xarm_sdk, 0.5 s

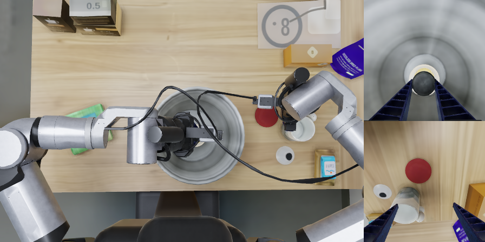R 376 -377 154, 0 -8 -100, 100 -9 1, 103. L 282 -75 236, -2 -52 -85, -100 3 0, 40. Camera 278 -12 1111, 5 -2 -100, -1 -100 2
right.set_servo_cartesian([376.5, -377.4, 154.1, 179.7, 4.4, 84.8])
right.set_gripper_position(845)
left.set_servo_cartesian([281.6, -74.8, 235.8, -179.9, -31.6, -91.9])
left.set_gripper_position(326)

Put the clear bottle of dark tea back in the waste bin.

right.set_servo_cartesian([376.3, -377.4, 153.8, 179.7, 4.4, 84.8])
right.set_gripper_position(850)
left.set_servo_cartesian([281.3, -74.3, 235.0, -179.7, -31.7, -92.1])
left.set_gripper_position(539)
